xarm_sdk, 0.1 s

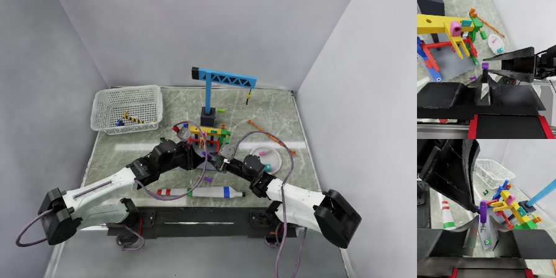R 216 -29 177, 48 87 -8, 86 -46 21, 27. L 198 12 197, 53 -74 -41, -50 -66 55, 14. Camera -150 -2 952, 50 -2 -86, 0 -100 2
right.set_servo_cartesian([215.9, -28.7, 177.1, 109.9, -76.8, 131.7])
right.set_gripper_position(261)
left.set_servo_cartesian([197.9, 11.7, 197.3, 126.7, -46.5, 7.0])
left.set_gripper_position(132)

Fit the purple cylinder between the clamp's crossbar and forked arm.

right.set_servo_cartesian([215.0, -27.7, 176.2, 110.0, -76.8, 131.6])
right.set_gripper_position(281)
left.set_servo_cartesian([199.7, 13.3, 196.1, 127.0, -46.5, 7.6])
left.set_gripper_position(0)
